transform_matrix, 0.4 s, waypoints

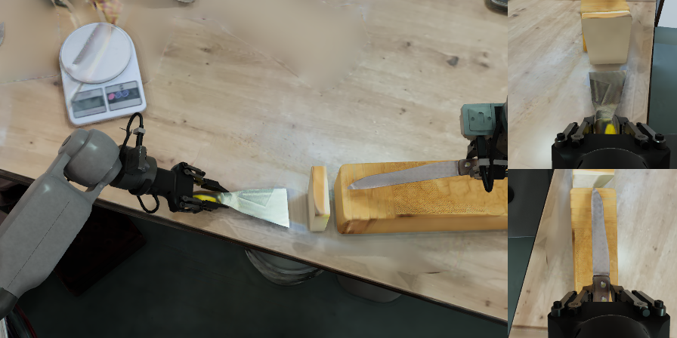R 470 -377 249, 13 -4 -99, 99 -3 13, 27. L 505 27 26, -6 -78 -63, -100 6 1, 32. Camera 114 -14 1191, 36 -2 -93, -4 -100 0
right matrix: 0.034 0.991 0.131 0.470 0.999 -0.029 -0.040 -0.377 -0.035 0.132 -0.991 0.249; gripper: 0.027
left matrix: -0.031 -0.998 -0.055 0.505 -0.628 0.062 -0.776 0.027 0.778 0.011 -0.628 0.026; gripper: 0.032

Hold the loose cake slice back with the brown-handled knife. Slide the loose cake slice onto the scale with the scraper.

right matrix: 0.031 0.990 0.137 0.470 0.999 -0.028 -0.023 -0.376 -0.019 0.138 -0.990 0.252; gripper: 0.000
left matrix: -0.029 -0.998 -0.047 0.506 -0.624 0.054 -0.780 0.025 0.781 0.007 -0.624 0.029; gripper: 0.000
